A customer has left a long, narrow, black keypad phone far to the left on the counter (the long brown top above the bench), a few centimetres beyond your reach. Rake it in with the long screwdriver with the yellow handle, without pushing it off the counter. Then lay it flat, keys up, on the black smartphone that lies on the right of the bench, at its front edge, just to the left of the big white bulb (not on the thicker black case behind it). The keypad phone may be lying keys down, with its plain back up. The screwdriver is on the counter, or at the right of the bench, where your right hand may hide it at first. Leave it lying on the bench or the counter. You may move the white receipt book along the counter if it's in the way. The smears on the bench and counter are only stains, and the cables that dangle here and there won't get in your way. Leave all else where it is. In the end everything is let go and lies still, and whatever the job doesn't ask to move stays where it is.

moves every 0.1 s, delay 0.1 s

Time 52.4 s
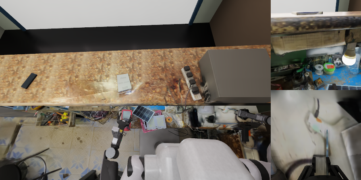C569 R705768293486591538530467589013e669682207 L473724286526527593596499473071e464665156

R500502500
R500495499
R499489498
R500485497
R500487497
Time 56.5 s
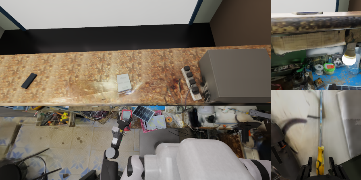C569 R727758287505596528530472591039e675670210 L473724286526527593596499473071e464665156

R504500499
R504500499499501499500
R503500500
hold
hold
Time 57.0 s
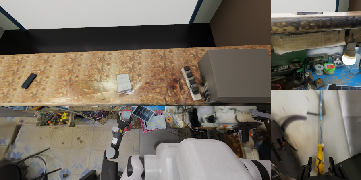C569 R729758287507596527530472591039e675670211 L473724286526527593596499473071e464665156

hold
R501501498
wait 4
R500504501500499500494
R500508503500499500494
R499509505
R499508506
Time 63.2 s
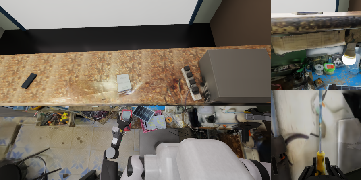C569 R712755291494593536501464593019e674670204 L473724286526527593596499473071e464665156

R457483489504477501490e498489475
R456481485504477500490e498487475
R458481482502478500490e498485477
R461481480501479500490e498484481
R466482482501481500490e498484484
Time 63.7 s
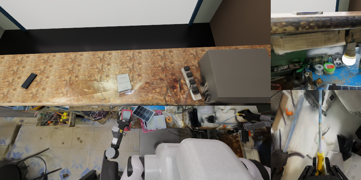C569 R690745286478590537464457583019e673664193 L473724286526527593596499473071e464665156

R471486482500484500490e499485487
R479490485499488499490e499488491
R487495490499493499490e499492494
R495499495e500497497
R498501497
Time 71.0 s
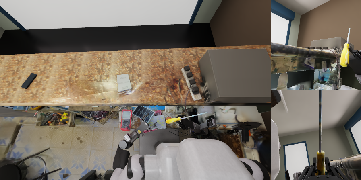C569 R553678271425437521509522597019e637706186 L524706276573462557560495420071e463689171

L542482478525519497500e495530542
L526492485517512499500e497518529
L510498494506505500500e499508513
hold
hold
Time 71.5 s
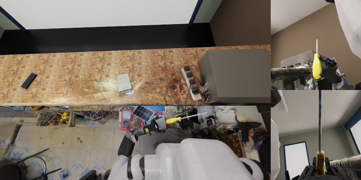C569 R553678271425437521509522597019e637706186 L538700268581446525540519410071e461700185

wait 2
L509490502500500500485
L517479503500500500485
L519472504501500499491
L519472504e507503497
L514479503
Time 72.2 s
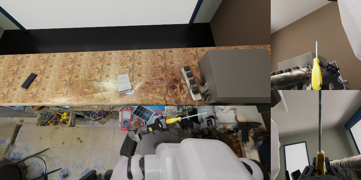C569 R553678271425437521509522597019e637706186 L544694269581447525539519410056e464701183

L510485500
L505493501500500499460
L501497500500500499460
L500499500500500499460
L501500499500500500474
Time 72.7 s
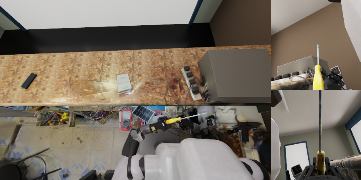C569 R553678270425437521509522597019e637706186 L548687270581446525540519410026e466702183

L501500499500500500475
L501500499500500500475
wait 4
R500500501500500500528
R500500501500500500528
R500500500500500500522
R500500498500500500505 L498499502
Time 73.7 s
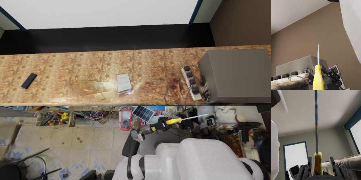C569 R553678271426437522509522597043e637706186 L549687269581447524540519410025e466702182

L498499502
hold
hold
R504503498500500500525
R507506498500500500525
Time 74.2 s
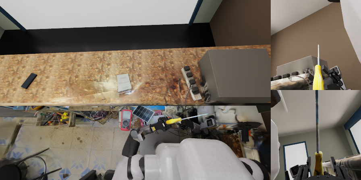C569 R553678271426437522509522597050e637706186 L549687270581446525540519410025e466702182

R508508499500500499515
R508508498e516493505
R507507498e518492507
R504508498
R504505499
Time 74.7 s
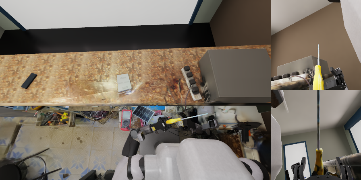C569 R557681270425437521510522597070e642703187 L549687270581446525540519410025e466702182

R504505499
R505505499e513494506
R504505500e515493508
R502505499
R503504499
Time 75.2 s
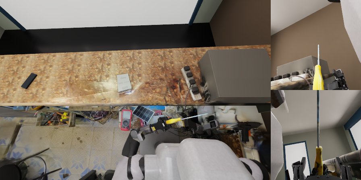C569 R559683269425437521510522597070e646701189 L549687270581446525540519410025e466702182

R503504499
R503505499e511495506
R504505499e513494508
R502505499
R503504499
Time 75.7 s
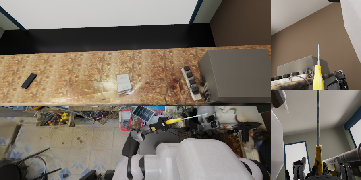C569 R561684269425437521510522597070e649700191 L549687270581446525540519410025e466702182

R503504499
R503504499e509495506
R504504500e511494508
R502504499
R501503500
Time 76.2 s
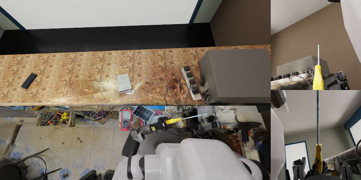C569 R562685268425437521510522597070e652698192 L549687270581446525540519410025e466702182

hold
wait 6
L498500501501500501490e498500501
L493500503503499503490e496499501
L487499506505498505490e493497501
L480497508507496508490e490495501
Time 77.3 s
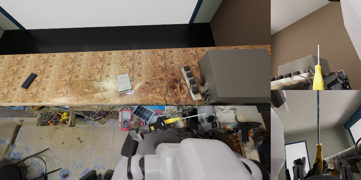C569 R563686268425437521509522597070e653698192 L546687271582448525541522411025e465701183

L474495509510495510490e487493501
L470493509513495513490e484491502
L467490510515494515490e482489503
L465486510517494516490e481487503
L466483509518495518490e480486504
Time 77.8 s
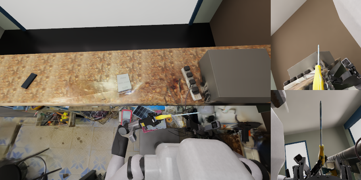C569 R563686268425437521509522597070e653698193 L531684276589461524542549423025e457697184

L467479507519496520490e479484505
L470476504521496521490e479483505
L473473503522497522490e479481506
L478473500522498523490e479481507
L482471498522499523490e480480508
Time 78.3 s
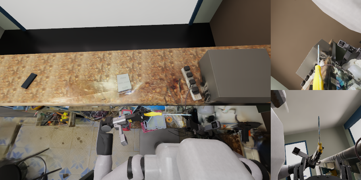C569 R563686268425437521509522597070e653698193 L515672279597487521522584451025e447689187

L486472496522500523490e481480508
L491472494522501523490e482480509
L495475493521501522490e484481509
L497477492521502521490e486481509
L499481492519502520490e487482509
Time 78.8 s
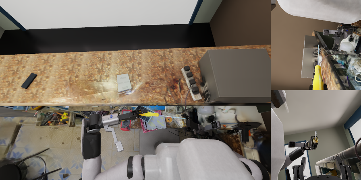C569 R563686268425437521509522597070e653698193 L510658277596517522485598488025e438679192

L501483492517502518490e489484509
L502486492515502516490e491486508
L503489494513502514490e492487507
L503492495510502511490e494490506
L502495496507501508490e496493504
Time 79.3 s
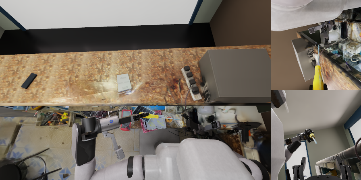C569 R563686268425437521509522597070e653698192 L510650274589537526458589516025e433672196

L501497497504501505490e498496502
Le499498501
hold
hold
hold
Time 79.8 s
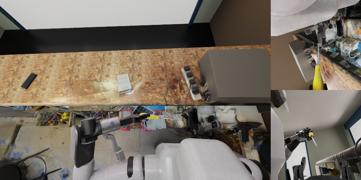C569 R563686268425437521509522597070e653698192 L510648273587541527453586521025e431670197

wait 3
L498500503500499500490e500500500
L492499512498495500490e499498501
L482498526496489499490e497493503
L472497539494484499490e495489504
L462495549492480498490e493485508
L451495557491476497490e492483510
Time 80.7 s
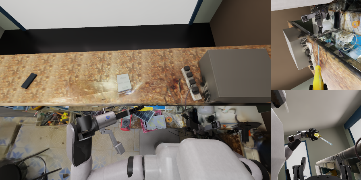C569 R563686268425437521509522597070e653698192 L504648282583543537451587509025e431668198

L440495564490473497490e492481512
L429495569490469497490e492478516
L418496572491466496490e492478517
L407497570493463496490e493478519
L397498566493461497490e494478522
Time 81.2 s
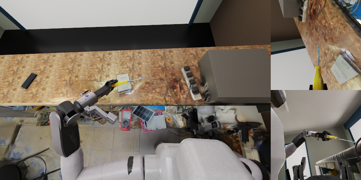C569 R563686268425437521509522597070e653698192 L465646320552549571464587466025e426656206

L391498559494460497490e495478526
L386499550496459497490e497480528
L382501539497459498490e499482529
L382502527498459499490e500484531
L386503515499459500490e502486532
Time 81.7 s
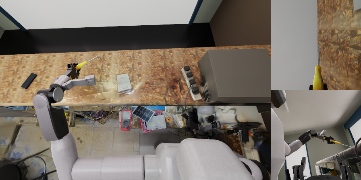C569 R563686268425437521509522597070e653698192 L405646347492554584504584446025e425646219

L394505503500460501490e504489532
L403507492500462503490e505493531
L413509482499464504490e506495531
L425509475499466504490e507497530
L437508470500469505490e508499527
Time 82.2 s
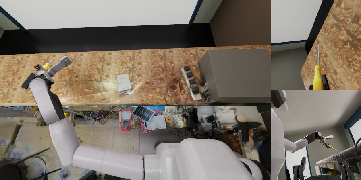C569 R563686268425437521509522597070e653698193 L353648343437552557535585460025e427642235

L449509468499472505490e508500524
L460509468498476505490e508501521
L470506472499480505490e507502518
L478505476499484505490e505502514
L486504482499489504490e504502509
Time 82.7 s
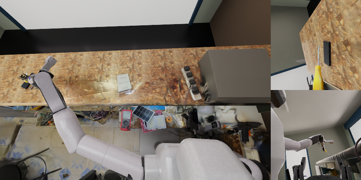C569 R563686268425437521509522597070e653698193 L331651328415547524541588476025e430642246

L492502489499494502490e502502505
L496500495e501501503
hold
hold
hold
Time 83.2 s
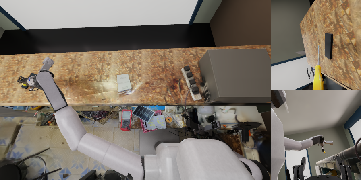C569 R563686268425437521509522597070e653698193 L327652323411544515541589479025e431643248

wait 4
L496514504501501502490
L493528507502501503490
L495533502
L499529498498500499490
L500525497497500498490
L501526498498500497490
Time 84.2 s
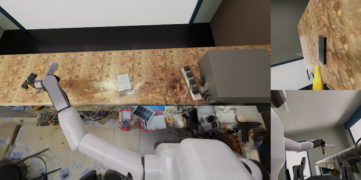C569 R563686268425437521509522597070e653698193 L326663325411542516539590480025e431646248

L512506491495500492474
L523484485491500487473
L527482486497500491471
L528493488501501497471
L516500492500501500472e493496477
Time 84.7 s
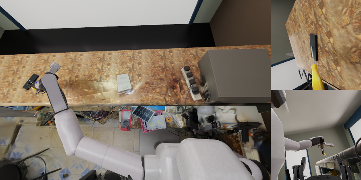C569 R563686268425437521509522597070e653698193 L335664320417554512550583473029e429642242

L514501493e495496482
L517500491
L517501491
L510502495
L508502496
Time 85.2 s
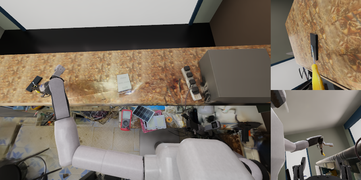C569 R563686268425437521509522597070e653698193 L342663315416553512549583473028e426642233

L509502495
L510503495
L508503496
L507503496
L507503496
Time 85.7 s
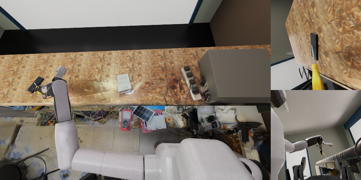C569 R563686268425437521509522597070e653698193 L345663313416553512549583473028e425643229

L508503496
L507503497
L504503498
L502503499
L501503499
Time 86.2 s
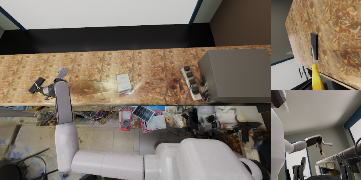C569 R563686268425437521509522597070e653698193 L348663312416553512549583473028e425644227

L501503499
L501503499
L501503499
L501503500
L501503500
L501502500
L501502500
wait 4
L490500494500501500490
L480500488500502501490
L474498482
L473497481500499502490
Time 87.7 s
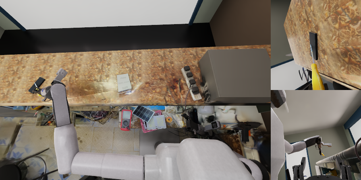C569 R563686268425437521509522597070e653698193 L345664311417554514549582471029e425644225

L485501486
L497506491
L514503490
L526500485
L518498490
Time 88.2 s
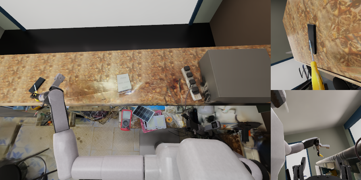C569 R563686268425437521509522597070e653698193 L343666303416553513548583472029e425647219

L516497492
L522496488
L526496487
L525496487
L523497487501501502490
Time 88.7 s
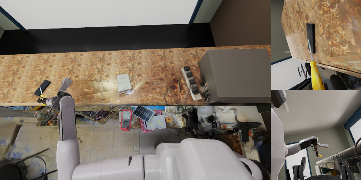C569 R563686268425437521509522597070e653698193 L355667296417554513549582472029e425650210

L519498489501501503490
L515499491
L508498495
L506499496
L508499496501501502490
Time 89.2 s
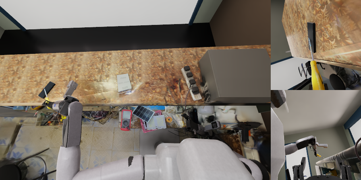C569 R563686268425437521509522597070e653698193 L363667292416552514547584472028e426647203

L508499496
L506499497
L505499498
L505499498
L506499498
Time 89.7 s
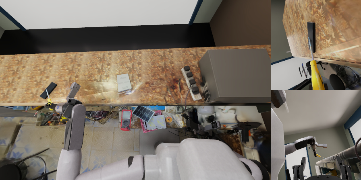C569 R563686268425437521509522597070e653698193 L366667290416551516546584473028e427647200

L506499498501500502490
L503499499
hold
hold
hold
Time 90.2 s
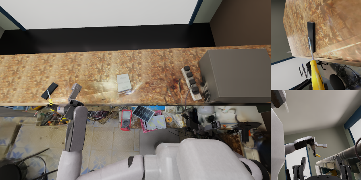C569 R563686268425437521509522597070e653698193 L368667289415551516546585473028e427646199

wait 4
L493486501501500506490
L487474502502500512490
L483474513505503508474
L481478523506506503476
L484480519506504501477e498516511
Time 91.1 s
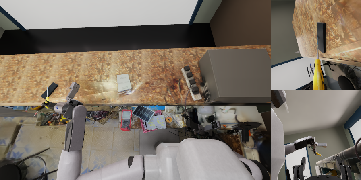C569 R563686268425437521509522597070e653698193 L363661293412542521536589473024e427647200

L490489523508504497477e498515514
L493496532513505492490
L493494524510503494490
L495497523510502494490
L498501531513502491490
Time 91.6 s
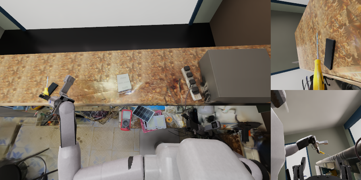C569 R563686268425437521509522597070e653698193 L360660306418547534544588483024e426652206

L500502531514501489490
L502501529515501489490
L503501525514500489490
L505501523514499489490
L507501521514498489490
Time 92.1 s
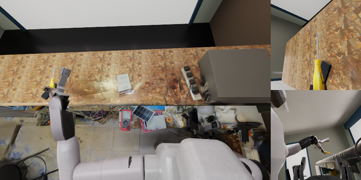C569 R563686268425437521509522597070e653698193 L362664320430554547561579499024e425651212

L507502518513498489490
L508501516513497489490
L510500515513497489490
L512500514513496488490
L512500512512496488490
